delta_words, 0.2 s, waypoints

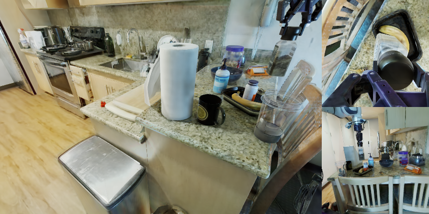R 457 67 603, -2 100 0, -100 -2 9, 53. Camera 381, -1 52 85, 100 2 0

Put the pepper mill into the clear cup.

R left 20 up 20 near 50 cw 4 tipright 1 close 41
